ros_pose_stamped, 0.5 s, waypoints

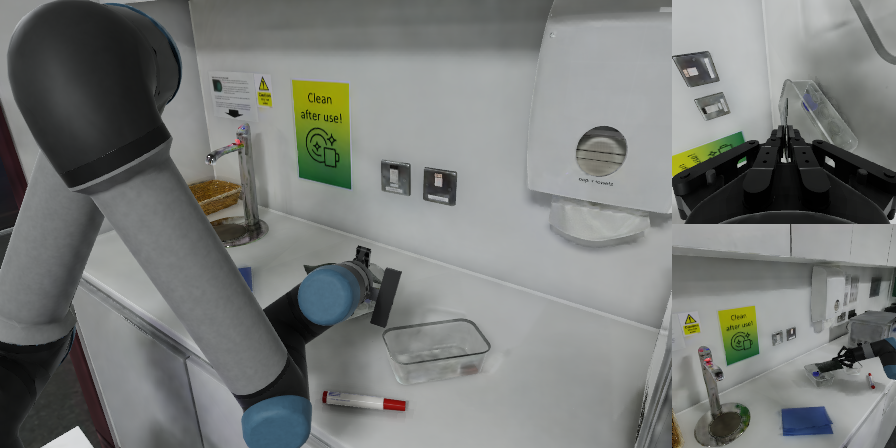R 614 -70 122, 77 46 -44, -48 -3 -88, 4. Camera 45 -556 573, 66 63 -41, 68 -73 -3
pose: {position: {x: 0.6145, y: -0.0699, z: 0.1216}, orientation: {x: -0.687, y: 0.497, z: -0.211, w: 0.486}}
gripper: {position: 0.0045}

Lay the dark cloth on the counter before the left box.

pose: {position: {x: 0.6066, y: -0.0658, z: 0.1412}, orientation: {x: -0.709, y: 0.474, z: -0.208, w: 0.480}}
gripper: {position: 0.0000}
